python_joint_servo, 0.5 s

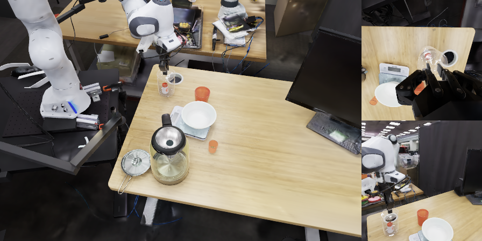R joints 11 1 -1 -149 3 151 24, 438 70 147, 0 0 -100, 31 95 1, 27. Camera 382 -863 974, 8 60 -79, 99 -13 1
arm.servo_j([0.185, 0.026, -0.025, -2.595, 0.053, 2.638, 0.420])
arm.gripper.move(0.027)

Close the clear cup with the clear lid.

arm.servo_j([0.186, 0.044, -0.024, -2.602, 0.056, 2.662, 0.419])
arm.gripper.move(0.000)
